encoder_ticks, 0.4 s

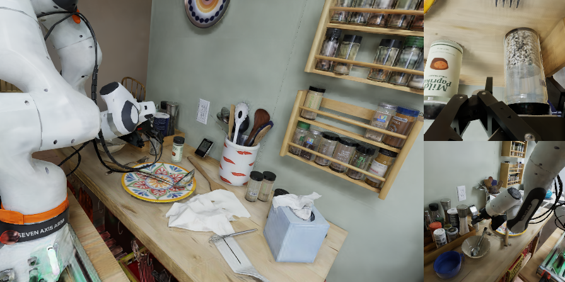R joints -85 -35 125 -147 3 207 38, 495 320 72, 69 15 -71, -23 97 -2, 65. Camera -80 -530 508, 69 62 -37, 71 -68 17
1084,1647,3465,374,2081,4399,2479,65

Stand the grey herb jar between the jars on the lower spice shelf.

1081,1648,3464,380,2062,4401,2498,22
